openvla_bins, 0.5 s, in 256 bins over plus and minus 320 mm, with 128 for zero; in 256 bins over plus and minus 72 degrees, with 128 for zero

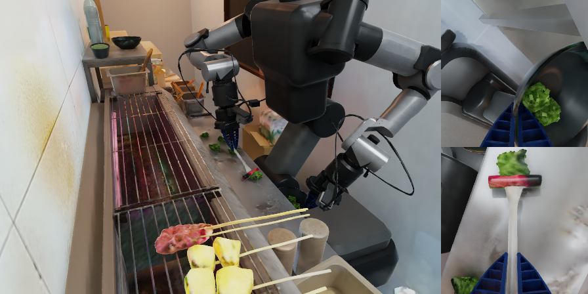R 48 -1 1036, 18 94 29, -76 32 -57, 9. L 305 204 959, -41 71 58, -83 -55 7, 3. Camera 583, -1 -88 -48

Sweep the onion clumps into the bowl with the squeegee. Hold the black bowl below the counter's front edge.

129 130 125 128 125 126 0 128 128 128 128 128 128 0
